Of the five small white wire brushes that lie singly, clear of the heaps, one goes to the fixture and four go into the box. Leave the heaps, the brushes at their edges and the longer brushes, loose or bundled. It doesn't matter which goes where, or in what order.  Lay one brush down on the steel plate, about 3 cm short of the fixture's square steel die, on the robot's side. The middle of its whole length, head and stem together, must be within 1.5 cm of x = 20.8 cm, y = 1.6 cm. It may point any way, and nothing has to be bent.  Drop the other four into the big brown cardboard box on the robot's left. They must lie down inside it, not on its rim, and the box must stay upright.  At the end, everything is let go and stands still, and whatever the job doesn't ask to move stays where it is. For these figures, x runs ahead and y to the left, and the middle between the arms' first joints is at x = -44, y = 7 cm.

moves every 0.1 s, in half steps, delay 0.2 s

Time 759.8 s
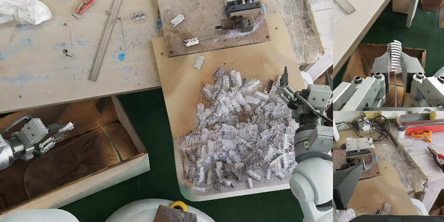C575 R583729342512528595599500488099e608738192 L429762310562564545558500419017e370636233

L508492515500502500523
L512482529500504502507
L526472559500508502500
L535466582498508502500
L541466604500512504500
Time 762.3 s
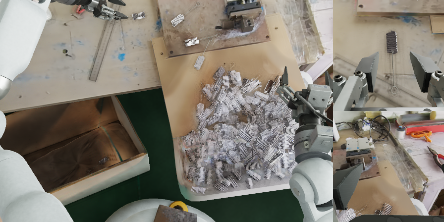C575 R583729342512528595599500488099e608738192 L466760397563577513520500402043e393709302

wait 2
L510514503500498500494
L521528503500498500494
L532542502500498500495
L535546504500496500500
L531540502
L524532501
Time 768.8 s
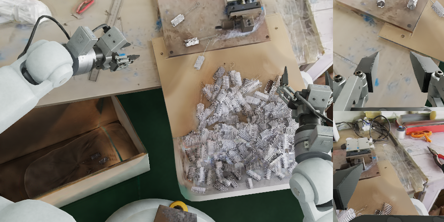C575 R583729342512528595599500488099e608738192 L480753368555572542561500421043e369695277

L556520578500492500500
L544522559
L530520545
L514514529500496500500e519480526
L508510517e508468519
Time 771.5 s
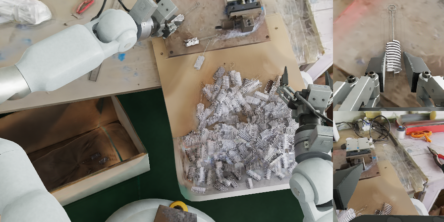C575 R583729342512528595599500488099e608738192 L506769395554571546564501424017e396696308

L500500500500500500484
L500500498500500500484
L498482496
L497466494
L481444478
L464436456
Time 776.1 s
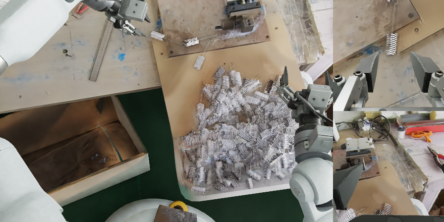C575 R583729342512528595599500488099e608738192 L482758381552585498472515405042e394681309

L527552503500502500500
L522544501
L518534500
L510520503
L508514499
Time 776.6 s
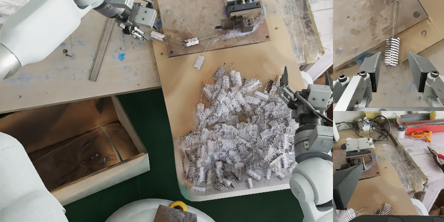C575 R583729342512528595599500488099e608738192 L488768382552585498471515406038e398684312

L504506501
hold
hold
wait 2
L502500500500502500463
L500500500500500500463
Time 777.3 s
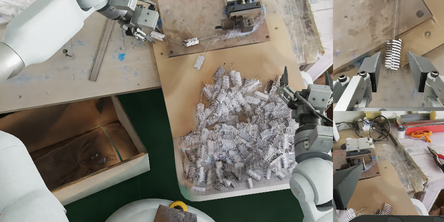C575 R583729342512528595599500488099e608738192 L489770382552585497471515406032e399685312

L500500500500500500475
L500500500500500500484
L500500498500500500484
L500500498500500500484
L500484498
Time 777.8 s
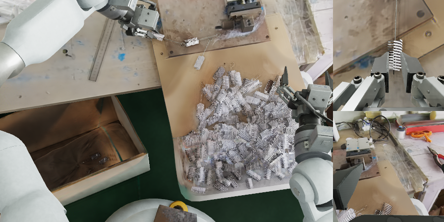C575 R583729342512528595599500488099e608738192 L489770382552585497471515406017e398685312

L498468496
L483444478
L469430460
L449438432500492496490
L436452407497484494490
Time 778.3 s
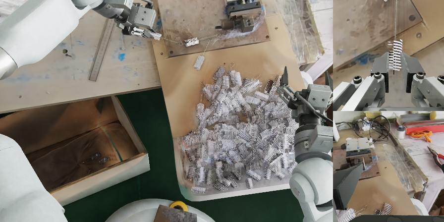C575 R583729342512528595599500488099e608738192 L484761378552586498471515405017e391683305

L428476390495480493490e395512384
L434482389495478493490e406516375
L432498390493474493490
L434502391495472491490
L430510392493470491490
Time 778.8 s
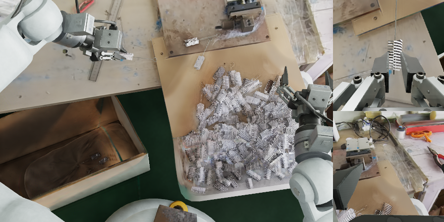C575 R583729342512528595599500488099e608738192 L464755355556582507494512401017e369681277

L430514392493470491490
L430516394493470493490
L430518394493470491490
L432520396493474491490e506442354
L429524396493474493490e521428364
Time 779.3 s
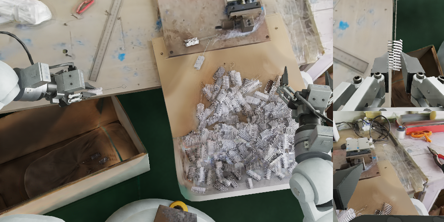C575 R583729342512528595599500488099e608738192 L444758329559578520525506403017e359676239

L434524407496480497490
L446522420496484497490
L465514446498490496490
L476510467498494498490
L490504485
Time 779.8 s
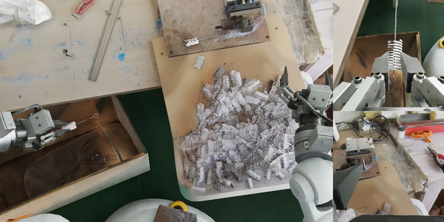C575 R583729342512528595599500488099e608738192 L428763308558577527541501409017e363664212

L497502494e502488502
Le500490504
hold
L502498502500500500527
L502496502500500500528
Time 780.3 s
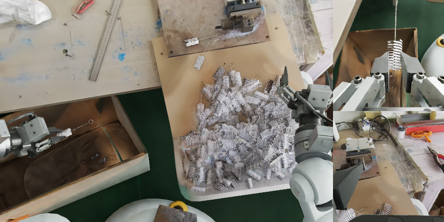C575 R583729342512528595599500488099e608738192 L427764306558577527542500409017e365662209

L517486508500498500523
L532476514500496500507
L564464530500492500500
L586458542498488500500
L611458549498486498500
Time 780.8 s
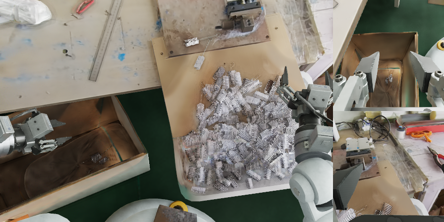C575 R583729342512528595599500488099e608738192 L432760310556577529547500412043e364664214

L620464556498482498500
L626472555498478500500e477536636
L626478555498476500500e488538665
L625490549494478501500
L622494553496476502500
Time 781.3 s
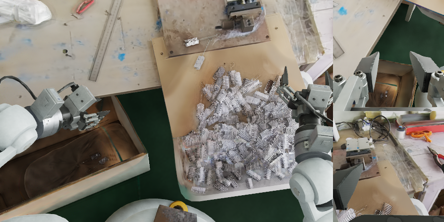C575 R583729342512528595599500488099e608738192 L462752326549578539565496424043e361675241

L618496560496476502500
L621500563496474500500
L622504569498474500500
L617510568498474500500
L604516561498480500500
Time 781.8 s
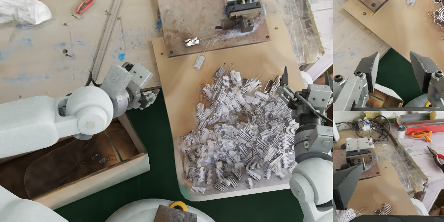C575 R583729342512528595599500488099e608738192 L493752340539580545581494442043e376689288

L590522555496484500500
L564522544496486500500
L547520536498490500500
L527516523
L514514512
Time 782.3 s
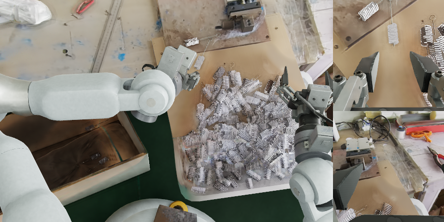C575 R583729342512528595599500488099e608738192 L516757352533581548588493453043e401696311

L503508508e509486509
L500504502e505486505
hold
hold
hold
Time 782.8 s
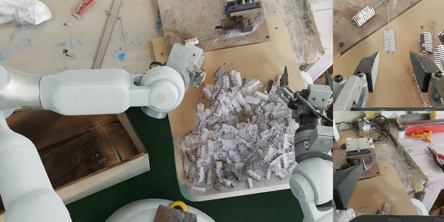C575 R583729342512528595599500488099e608738192 L517758353532582548588493454043e405696314

L503514512500500500494
L509528521500502500494
L511544525500502502495
L512550529500502502500
L511546523
L506536519
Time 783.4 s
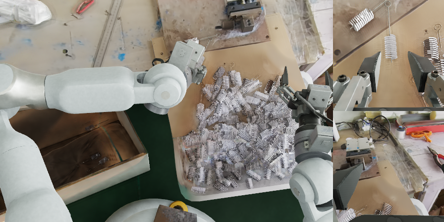C575 R583729342512528595599500488099e608738192 L520765358533581549587493452038e406698314

L507522511
L505516507
L502508504e502490504
L500504500e500488502
hold
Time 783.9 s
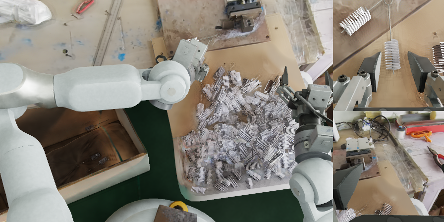C575 R583729342512528595599500488099e608738192 L521770361532581548588493452038e409700315

hold
hold
L500500500498502500463
L500500500500500500463
L498500502500500500475
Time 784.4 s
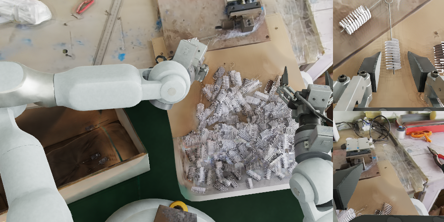C575 R583729342512528595599500488099e608738192 L521770361533582548587493452022e409699315

L500502500500500500484
L500502498500500500484
L500502500500500500484
L498484498
L496468497
L474444489
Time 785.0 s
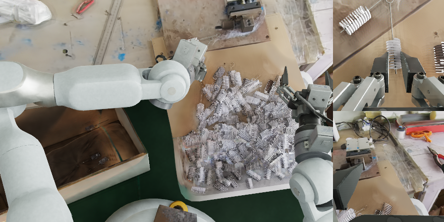C575 R583729342512528595599500488099e608738192 L521769361532582548588493452018e405697314

L455434475
L424440457504506498490
L406450441506510497490
L393472433506514497490
L398480428507518495490
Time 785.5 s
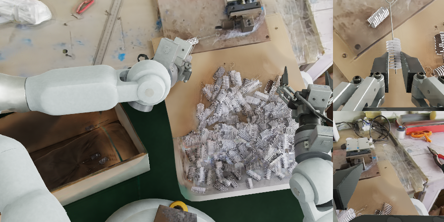C575 R583729342512528595599500488099e608738192 L504757354533581548587494451018e391691303

L390496427507518495490
L392502425507518495490
L390510425508518497490
L390512427507520495490
L388516429507518495490
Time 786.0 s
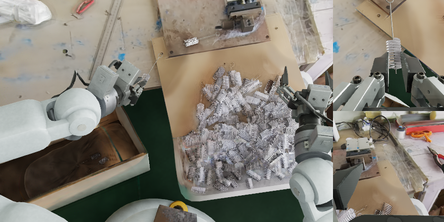C575 R583729342512528595599500488099e608738192 L473755336547574549576496435018e364680260

L387518434507516495490
L387522434507516495490
L379526439508514497490e528410390
L378530441506512497490e533414425
L376532441506512499490
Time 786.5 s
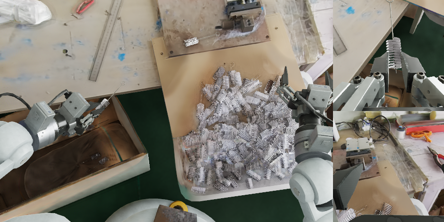C575 R583729342512528595599500488099e608738192 L445759319559567546563498422018e362663222

L387528450504508500490
L402526456502506500490
L432518472
L451514482
L479506493e503490506
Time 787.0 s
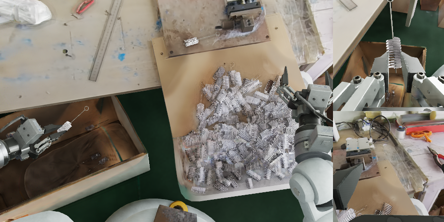C575 R583729342512528595599500488099e608738192 L423764308563564544558500418018e366653213

L492504497e501492508
hold
hold
L500498502502502500527
L502496502502502500527
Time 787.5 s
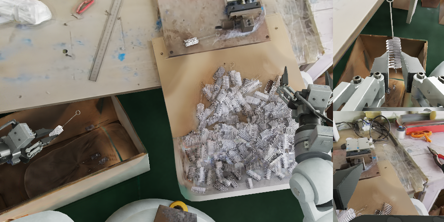C575 R583729342512528595599500488099e608738192 L421765307562565544558500418018e367651212

L511488511500502500523
L525478519500502500506
L553466538500504500500
L573460551500506500500
L593456565502510500500
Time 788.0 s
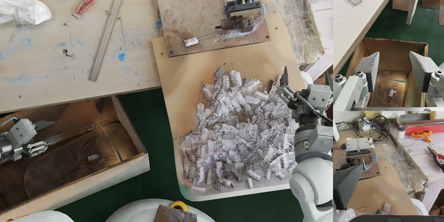C575 R583729342512528595599500488099e608738192 L427761313563565543556500417043e365654217

L600462570502512502500
L604468576502514502500e471546592
L604472576500512502500e475554608
L600482576498512502500
L599486578500512502500
